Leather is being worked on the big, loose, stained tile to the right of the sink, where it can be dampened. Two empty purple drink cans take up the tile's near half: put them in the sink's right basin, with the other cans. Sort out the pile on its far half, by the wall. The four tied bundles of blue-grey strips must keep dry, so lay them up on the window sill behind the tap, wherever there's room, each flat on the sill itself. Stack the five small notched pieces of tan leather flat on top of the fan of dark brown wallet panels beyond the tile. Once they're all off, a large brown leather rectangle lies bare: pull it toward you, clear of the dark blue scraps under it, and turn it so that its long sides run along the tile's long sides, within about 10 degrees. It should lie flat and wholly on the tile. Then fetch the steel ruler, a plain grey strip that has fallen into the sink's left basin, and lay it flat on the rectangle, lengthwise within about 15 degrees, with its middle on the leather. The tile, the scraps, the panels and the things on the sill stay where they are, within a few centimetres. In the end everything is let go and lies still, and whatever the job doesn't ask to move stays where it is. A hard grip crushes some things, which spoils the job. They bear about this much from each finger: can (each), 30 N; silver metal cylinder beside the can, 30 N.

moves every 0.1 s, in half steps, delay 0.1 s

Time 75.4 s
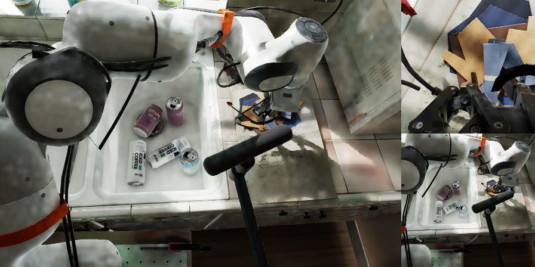C564 R570677350507600498578496562039e458585302

R502506509508498502500
R502506509508498502500
R502504507506500502500
R503504503
hold
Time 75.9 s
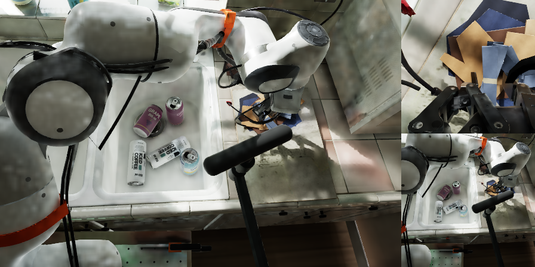C564 R569677351506600501578494562039e458585302

hold
hold
hold
R502502499498500499460
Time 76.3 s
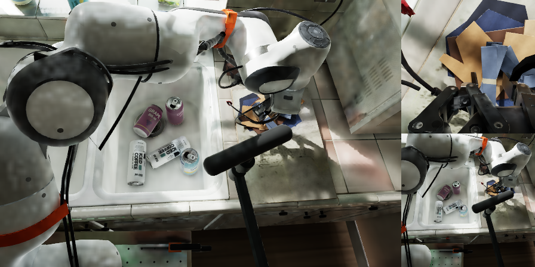C564 R569677351506600502578494562039e458585302

R502502499498500499460
R502500501498500499461
R502500501498500499477
R502488501498500499478
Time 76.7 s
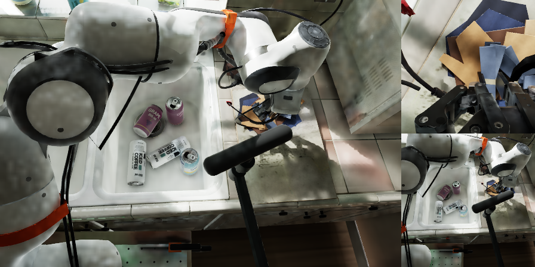C564 R569678351506600502578494562021e458585302

R502478501498500499478
R496460505498496499478
R489442509498490499490
R456436532498474499490
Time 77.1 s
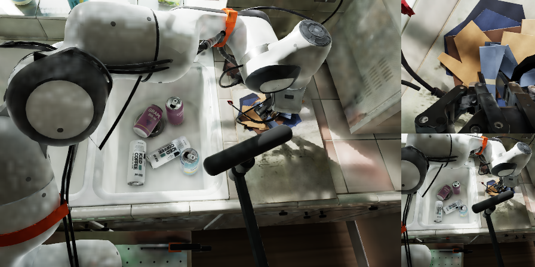C564 R570676351507600502578493562021e458585302

R424436550498460501490
R384442574498444501490
R360446586497434503490
R348446593499428504490
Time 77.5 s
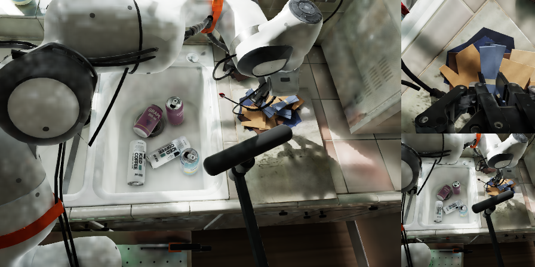C564 R562669361508600504563492577021e453583301

R346448593499424504490
R351446592499422502490
R356444594499420502490
R366440598500420500490
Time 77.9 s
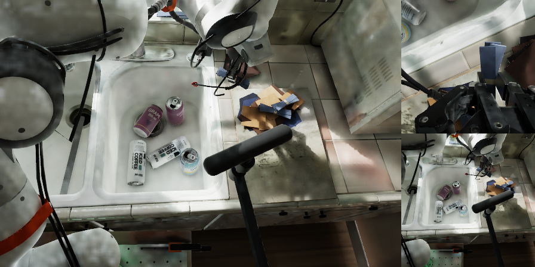C564 R540664379506600507529492595021e445580298

R372438598500420500490
R378436597501420498490
R383434595499420498490
R386434593499420496490
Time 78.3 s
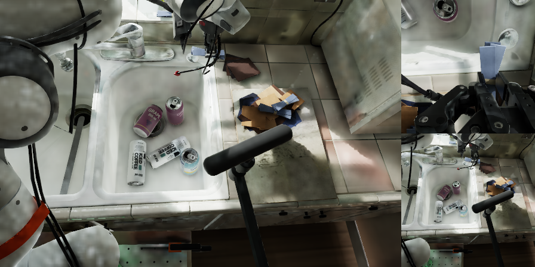C564 R520659396504599511488490599021e442579297

R388436592500420494490
R393442587498420493490
R398448584498420491490
R403456583499422487490
